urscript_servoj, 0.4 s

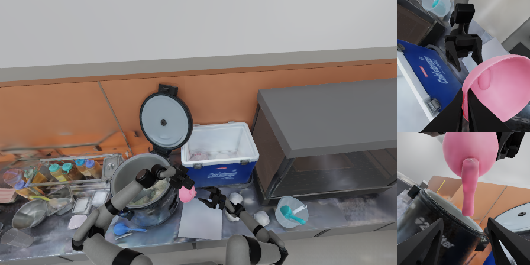R joints -10 49 -35 -97 20 -70 -29, 393 -64 354, 14 90 42, 69 -39 60, 56. L joints -56 52 -35 -127 15 10 -79, 393 -9 477, -5 -58 -82, -70 60 -38, 5. Camera -40 -38 1305, 68 -3 -73, -6 -100 -2
servoj([-0.1747, 0.8630, -0.6126, -1.6856, 0.3452, -1.2151, -0.4995]) # right
rq_move(96) # right
servoj([-0.9770, 0.9101, -0.6046, -2.2112, 0.2542, 0.1661, -1.3752]) # left
rq_move(240) # left

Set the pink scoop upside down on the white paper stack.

servoj([-0.1638, 0.8390, -0.6123, -1.7002, 0.3564, -1.2259, -0.4859]) # right
rq_move(98) # right
servoj([-0.9811, 0.8808, -0.6133, -2.2138, 0.2581, 0.1656, -1.3802]) # left
rq_move(255) # left
